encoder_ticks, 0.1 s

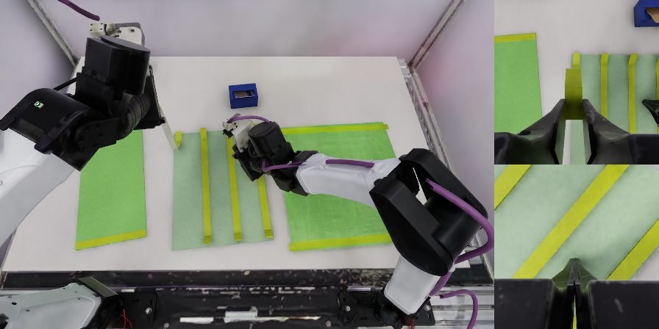R joints 40 111 60 9 -3 -4, 354 10 23, 52 53 -66, 72 -70 1, 0. L joints -29 80 83 -46 -28 -22, 349 191 270, 79 8 -61, 10 -99 0, 16. Camera 3 8 709, 45 -1 -89, -1 -100 1
2500,3306,2733,2149,2011,2002,0,1720,2953,2993,1526,1735,1795,16

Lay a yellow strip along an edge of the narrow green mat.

2499,3314,2723,2121,2010,2001,0,1764,2998,3115,1526,1749,1855,0
